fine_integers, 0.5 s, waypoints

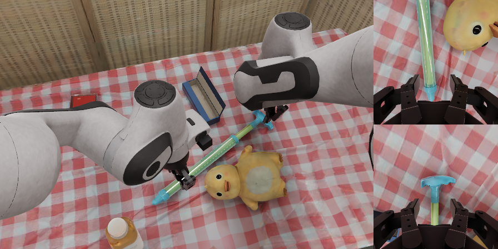R 569 -277 80, -1 1 -100, -88 -47 0, 51. L 424 -15 95, -6 -8 -99, -91 -39 9, 50. Camera 117 31 867, 50 -11 -86, -22 -98 0
56868,-27664,8044,-26814,16191,181,5059,42416,-1468,9531,25403,-16669,-108,4955

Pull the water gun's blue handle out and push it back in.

57169,-27825,7842,-26899,16255,-4,5054,43293,-1665,7942,26819,-16313,-35,4967
